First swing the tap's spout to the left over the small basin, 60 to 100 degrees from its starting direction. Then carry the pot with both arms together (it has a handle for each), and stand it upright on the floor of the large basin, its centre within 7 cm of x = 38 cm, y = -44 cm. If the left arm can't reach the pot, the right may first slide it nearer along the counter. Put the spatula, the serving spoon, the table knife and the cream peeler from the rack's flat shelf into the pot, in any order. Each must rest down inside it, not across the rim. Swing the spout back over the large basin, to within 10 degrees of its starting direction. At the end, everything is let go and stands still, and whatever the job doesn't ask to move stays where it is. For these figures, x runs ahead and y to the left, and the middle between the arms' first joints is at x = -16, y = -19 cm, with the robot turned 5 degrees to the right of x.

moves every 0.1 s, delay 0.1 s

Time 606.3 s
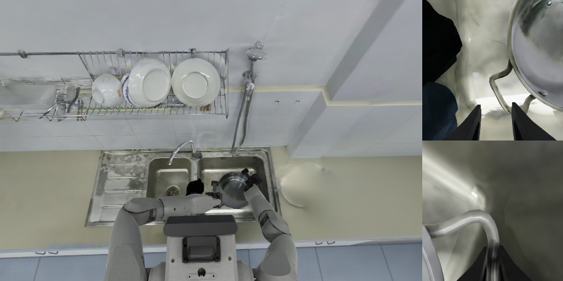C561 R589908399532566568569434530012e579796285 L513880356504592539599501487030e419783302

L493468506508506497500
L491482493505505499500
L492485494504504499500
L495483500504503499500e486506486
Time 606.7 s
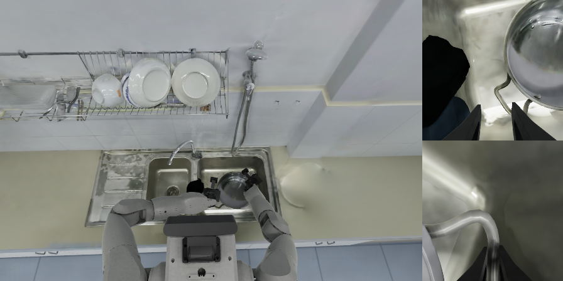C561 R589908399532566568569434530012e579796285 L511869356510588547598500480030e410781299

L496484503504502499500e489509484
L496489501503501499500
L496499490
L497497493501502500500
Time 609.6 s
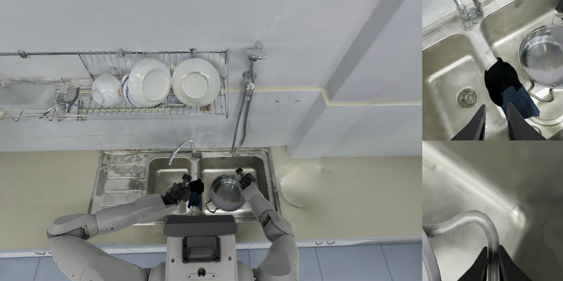C561 R574909398513577563576452543011e582796284 L474825353527575560588507452021e363758277

R494499502 L474472497504505500500
R494500501 L476485495502503502500
R494499502500500503518 L476482499502503502500
R495499502500500503518 L477476499503505501500
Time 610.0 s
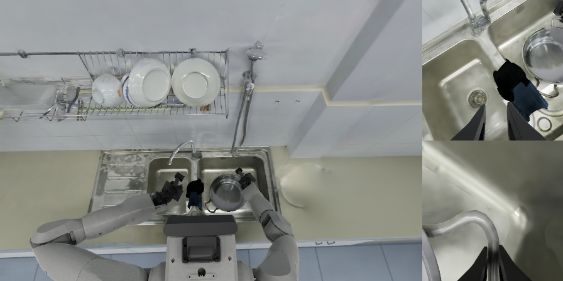C561 R573909398512577562576452544012e582796284 L465817351530574561584509447021e355750269

R496499501500500502515 L473470499504506500500
L473478502504503501500
L475478503504503501493
L477475500503504501493
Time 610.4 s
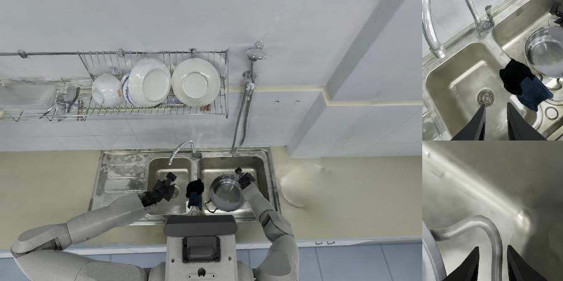C561 R571909399510577563577454544027e582795284 L456808350534572561580511442019e348740262

L475469499504505501500
L475476503504503501500
R499494495 L475478502503503501500
R498487489 L476475500504504501500
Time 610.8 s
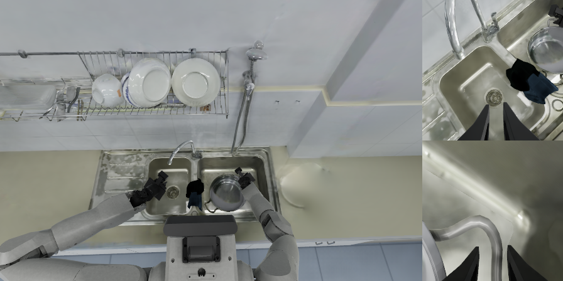C561 R571909399510578562578455544027e583795283 L448799349538570561576514437014e343730254

R500483486 L474470500505505501500
R507492483 L476476503504503501500
R512484478499502500500 L472472503504504501495
R508486485 L482477501503504500495
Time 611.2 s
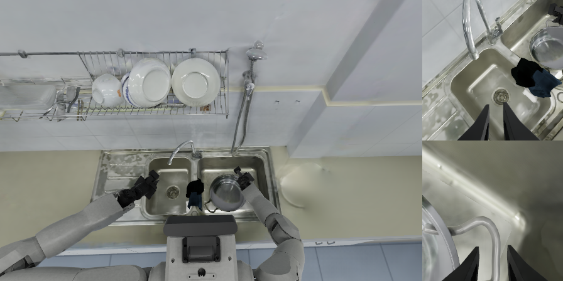C561 R569901396510577563578455543027e591795278 L440790348542568561572516432012e340721245

R508477486501502502500e524498475 L472468502505504501500
R509487488e514500482 L479478502503503501500
R509472487502504504500 L471468503504504501500
R520463480500507505500 L465457504506507501500
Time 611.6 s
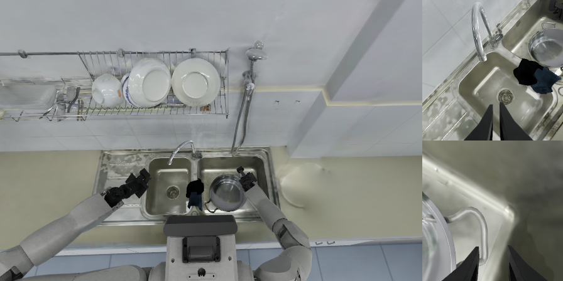C561 R571892393509577564582457539027e600794270 L432780347546565560567518428007e338713236

R527451479501509507500 L458447507505503501500
R535450480501509506500 L452446511504495501500
R534453480501511508500 L459447510501491498500e502470472
R529458478501512510500 L463448508500490497500e503472475
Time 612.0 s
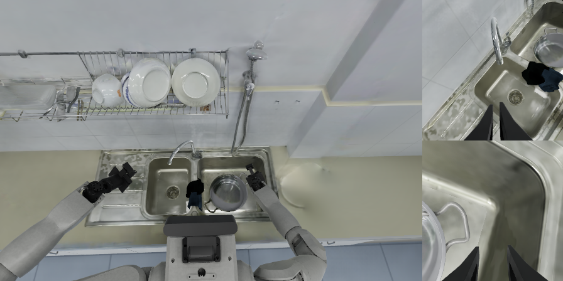C561 R581872388510577564591467526027e613790260 L418760349548562562566522428007e339703224

R529462478501513511500e517493463 L463448508498489497500e504476478
R528464477501514512500e514494464 L461452507497488498500
R529465477501515512500 L464450512498488498500
R529464477501513511500 L470444513499490497500
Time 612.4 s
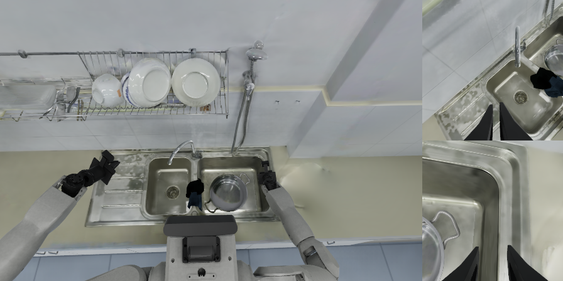C561 R594853383509576564598483505027e620786248 L405741351541562567577516438007e340695216

R530464478501513511500 L470441514500490497500
R530462480501514511500 L469444514500489497500
R516482485500508506500 L473453512500491498500
R501501491e509491495 L479462511500493498500e500493504
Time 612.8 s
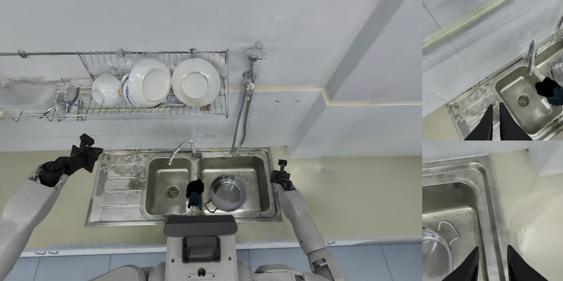C561 R607835378511576565599499485027e625783238 L394719356534561571585512449007e340694215

R492510493e510491500 L483468510499494498500e500491506
R498503497 L487481507499495499500
R507496502 L483487509498494498500
R505497502 L482481513498494497500
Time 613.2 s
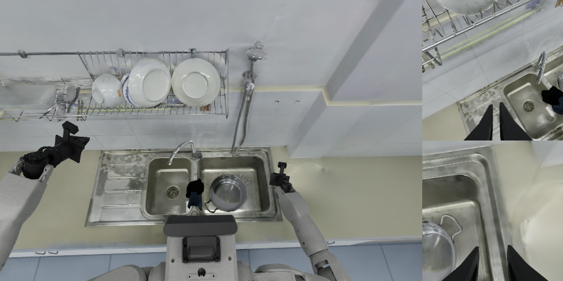C561 R605838375509577563599500486027e627781236 L387706359529560574589511457007e340692217

Re508492503 L480471517499493497500
R499502499e509491503 L485479513500495498500e500492511
L486485515499495498500e500491512
R502497502 L479488519498492499500e499495518
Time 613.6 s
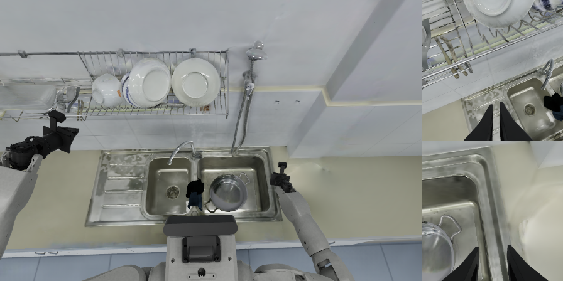C561 R605838375509577563599500486027e628780237 L381696364525560576593508464007e339693223

L472488525496489498500
R499501499 L480493519498493498500
Re507492502 L487502519498496497500
Re508492503 L483502522497494498500e501489518
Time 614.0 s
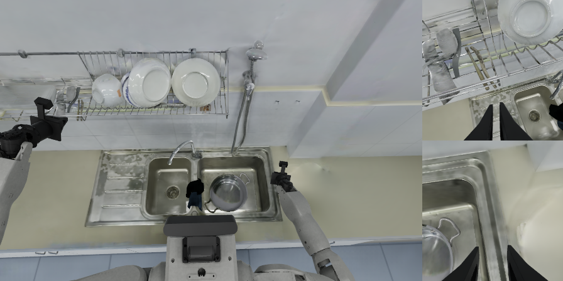C561 R606837375510577564599500485027e629779237 L372690371517560578596506474007e339693229

L474493530497490498500e503484524
L465495539497487498500e505473528
L462499547496485497500e510454530
R498501500 L458499555495482497500e515435533
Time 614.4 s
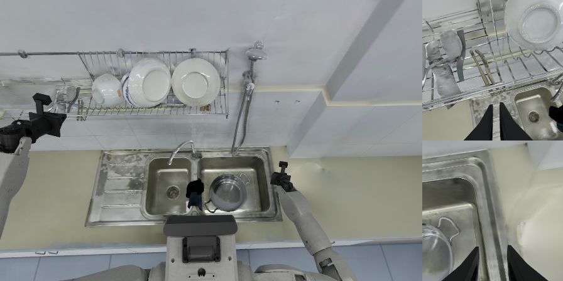C561 R606837375510577563599500486027e630777238 L370688374515561578597504477007e339690232

L458501565494480498500e523416541
Re505494502 L464500561495482498500e525414539
Re506494502 L467506571494480498500e533403551
L474507567494482499500e534406550
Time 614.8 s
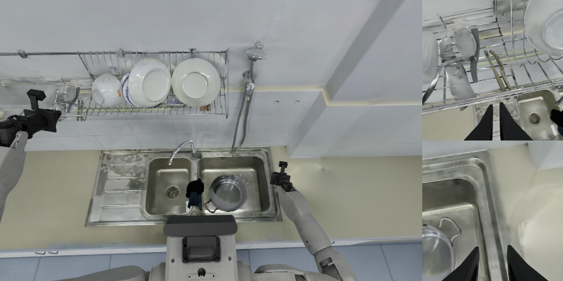C561 R605838375509577563599500485027e631777238 L363688378511562578599502484007e340683233

L477510576493481499500e540404563
L483510571494483500500e539411561
L488516579493482500500e543414573
L493516573494484500500e540424570
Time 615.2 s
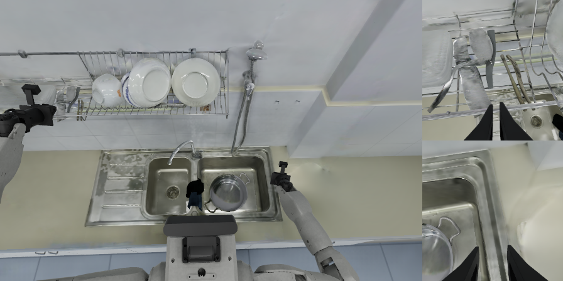C561 R606837375510577563599500485027e632776239 L357689384505564576600500494007e344672237

L496522579493483500500e543431580
L500521572494486500500e538443574
L502525573493485500500e538451578
L504526569493486500500e535462575
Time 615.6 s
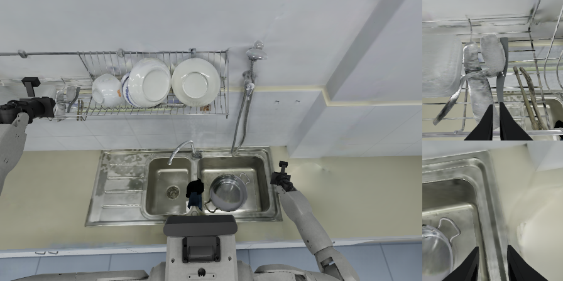C561 R606837375510577563599500485027e632776239 L354690391499566575600500501007e347663243

L505531564493488500500e532471573
L506533558493491500500e528480568
L506535551493492500500e524488561
Re504496501 L505534543493494500500e519495553
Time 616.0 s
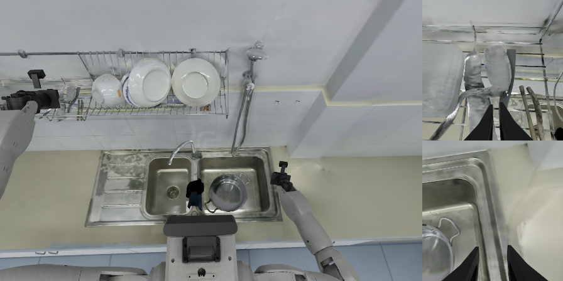C561 R606837375510577563599500485027e632776239 L354693401494569572600500508007e352657254

Re504496501 L504530535494496500500e515500544
L502526526495497500500e510503534
L500521518496498500500e506504523
L498516509497499500500
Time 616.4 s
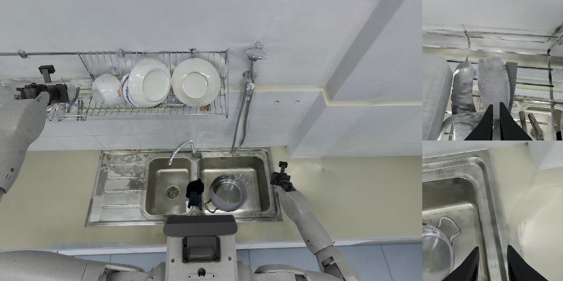C561 R606837375509577563599500485027e633775239 L355700412491572568599500512007e356656265

L497510504
L497503503
L498500502
L500498502
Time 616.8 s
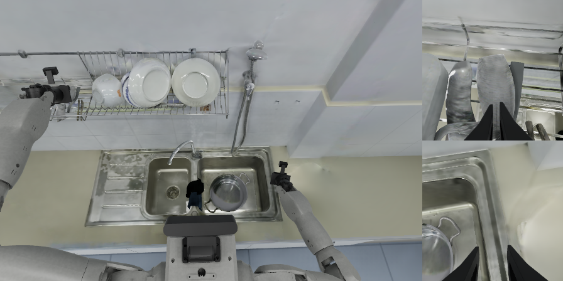C561 R606837375509577563599500485027e633775239 L354704413490574566599501513007e356657269

L500497501
L500498501
L500498501
L500498501
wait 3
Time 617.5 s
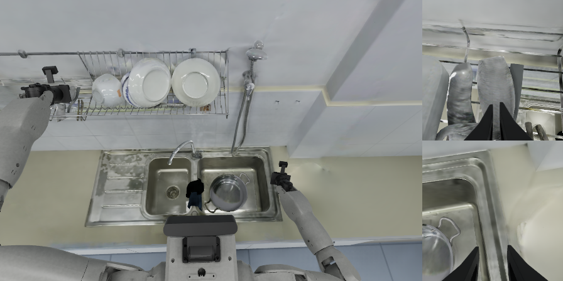C561 R606837375510577563599500485027e633775239 L354704414491574567599501513007e357657269

hold
L500501503
L499502505
L499503506
L499503506
L499503507
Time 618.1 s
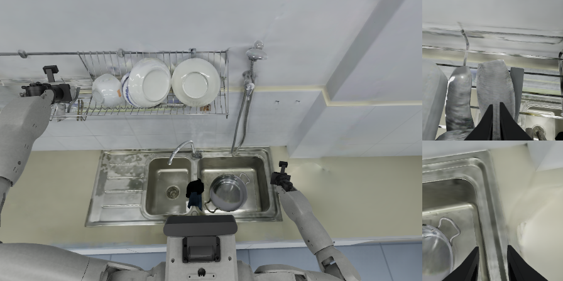C561 R606837375510577563599500485027e633775239 L353705416491574567599501513007e357657271

L499502506500499500500e498509506
L499503506e497511506
L497506505
L491510503
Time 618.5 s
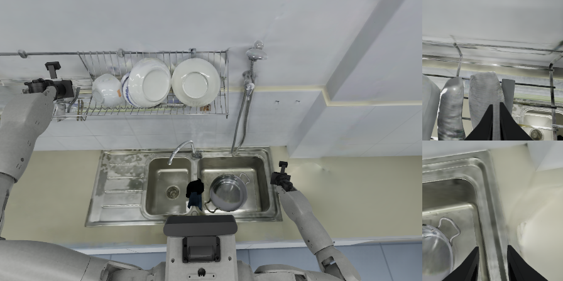C561 R606837375510577563599500485027e633775239 L355703419491573568599500513007e358659274

L494509504
L497506505
L498505505500499500500e498507504
L499503505e498508504
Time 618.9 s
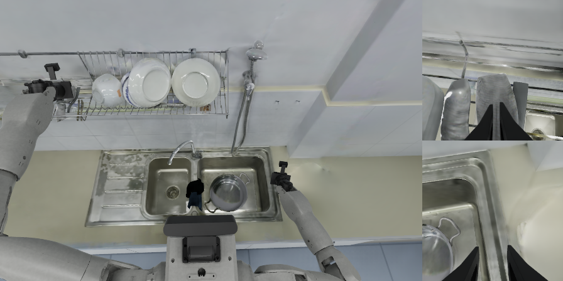C561 R606837375510577563599500485027e633775239 L353706421490574567599500514007e358660276

L498505505
L493508503
L495509503500499501500
L497508504
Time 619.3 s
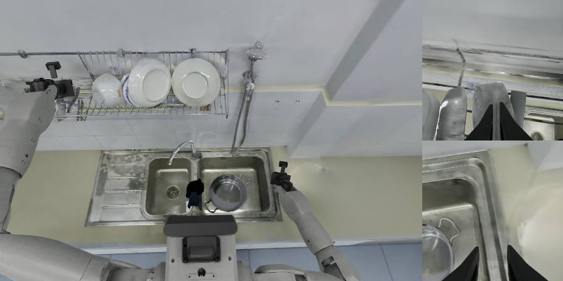C561 R606837375510577563599500485027e633775239 L353707423491573567599499515007e358662278

L498506504
L498507504e498509504
L498506504e498509504
L499508503
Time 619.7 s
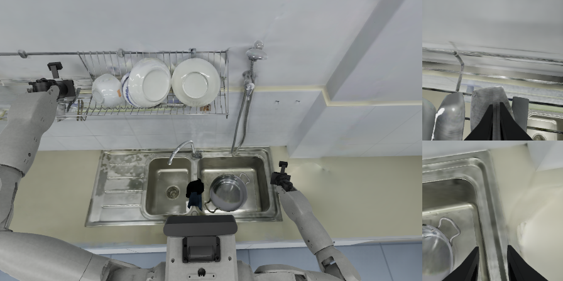C561 R606837375510577563599500485027e633775239 L353708425490573568599500514007e358663279

L493512500
L495511500
L497510499
L497512499
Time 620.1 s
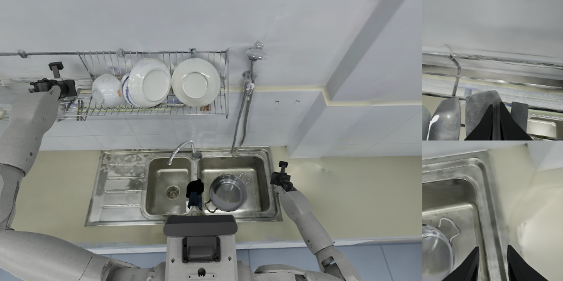C561 R606837375510577563599500485027e633775239 L353710426490572569599500514007e358664280

L497514498
L500500500500500500500
L500500500
L499502499
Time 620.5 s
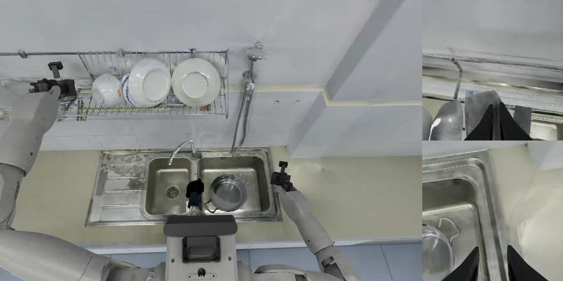C561 R606837375510577563599500485027e633775239 L352710427490571569599500515007e358665281

L499503498
L505505498
L509506497
L512504497
L516504497
L512503497
L507504497e496507498
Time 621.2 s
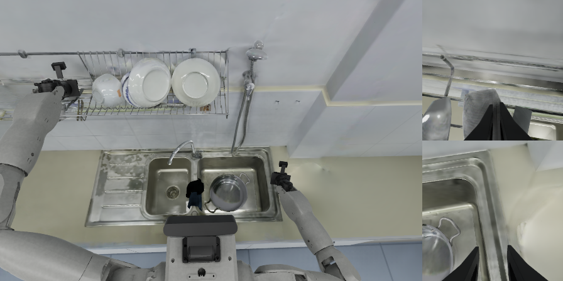C561 R606837375510577563599500485027e633775239 L356710426489571569599500515007e358664280

L503497498e496506498
L500492498
L500490493500499500540
L503486489501499500540
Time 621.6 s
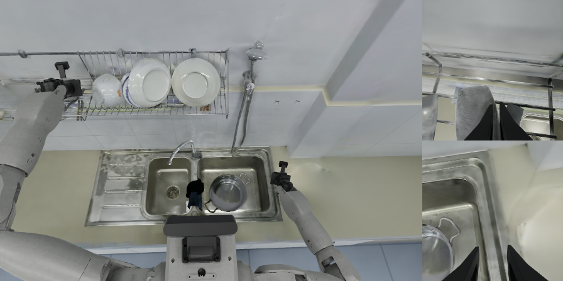C561 R606837375510577563599500485027e633775239 L359709426490572568599500514014e357665280

L503489491501500500540
L501493496501500500535
L499497499501500500523
L500499499500500500509
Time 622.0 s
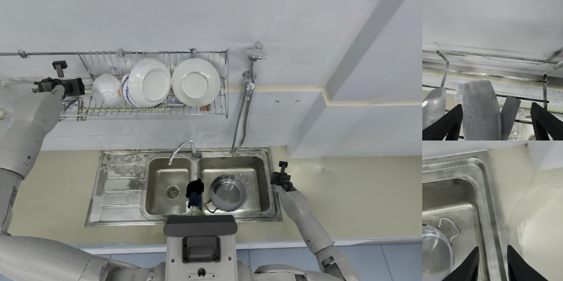C561 R606837375510577563599500485027e633775239 L359706423490572569599500515074e356665278

hold
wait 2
L499501497
L498502494498500499500
L497501492497500499500
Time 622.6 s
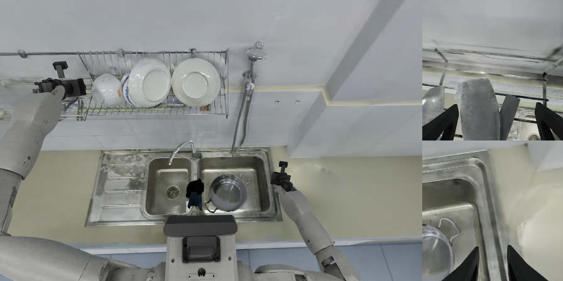C561 R606837375510577563599500485027e633775239 L360706423490572568599500515075e356665277

L497498492
L498497493498500500500
L499499492497500499500
L499500492
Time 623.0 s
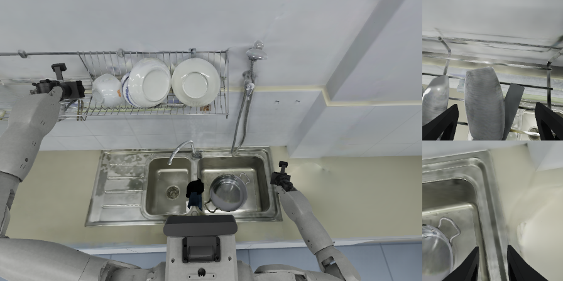C561 R606837375510577563599500485027e633775239 L359707420490575565599500514075e355665276

L498499492498499500500
L497499492497499500500
L498499493
L500498495499500499500
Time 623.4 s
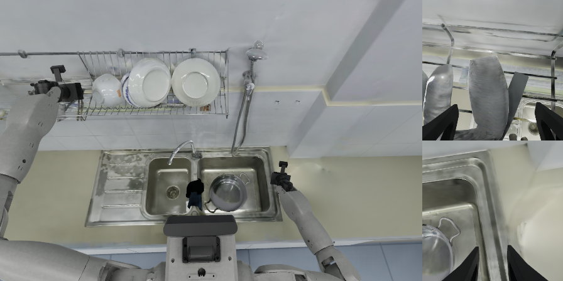C561 R606837375510577563599500485027e633775239 L358707417490577563599501515075e355665274

L499501499
L498504502
L499504502
L499504503
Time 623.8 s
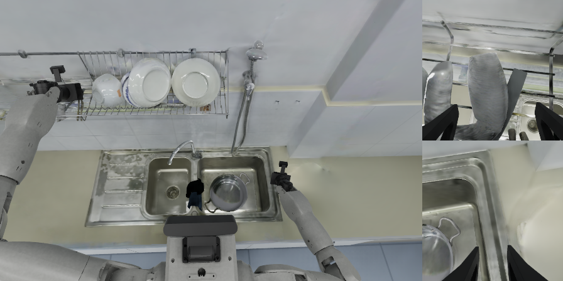C561 R606837375510577563599500485027e633775239 L358707416491578562599500515075e355665274

L498506505
L498507505
L499506505
L500505506
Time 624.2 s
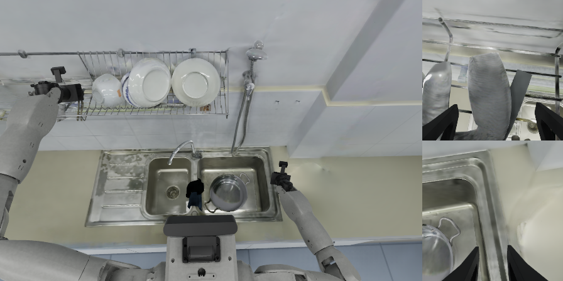C561 R606837375510577563599500485027e633775239 L358709417491578562599499515075e355665275

L499505506
L499505506
L500506505
L500507505
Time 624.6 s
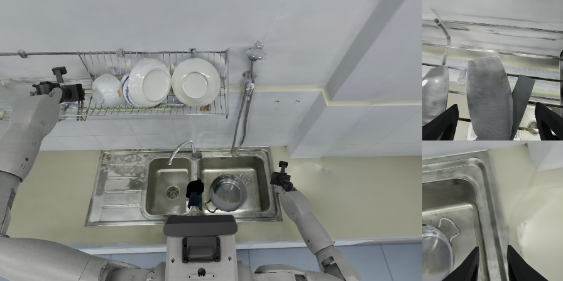C561 R606837375510577563599500485027e633775239 L357711418491578562599500515075e355665277

L500508505
L500509505
L500509505
L500500500
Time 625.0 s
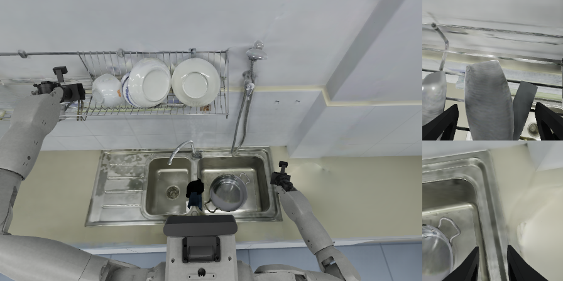C561 R606837375510577563599500485027e633775239 L357712420491578563599499515075e356666278

L500500500
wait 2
L500500499
hold
L500500499500500500460
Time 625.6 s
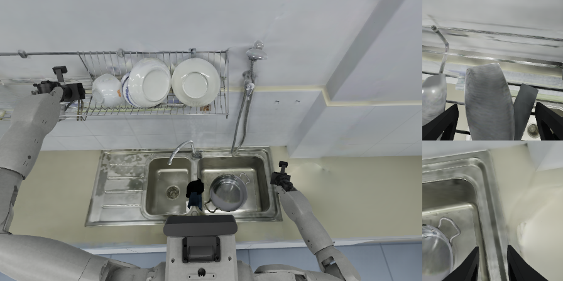C561 R606837375510577563599500485027e633775239 L357712421491577563599499515075e356666278

L500501499500500500460
L499501499500500500460
L499501500500500500460
L499500500500500500460
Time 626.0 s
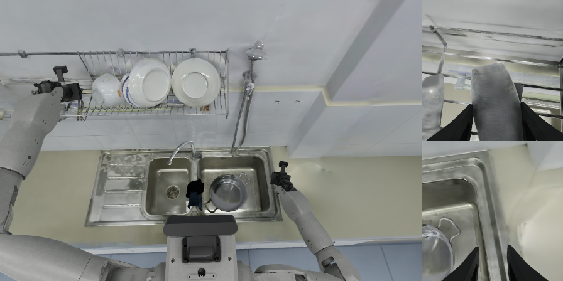C561 R606837375510577563599500485027e633775239 L357712421491577563599499515046e356666278

L499500500500500500460
L505492501
L510484501
L514472501501500500490
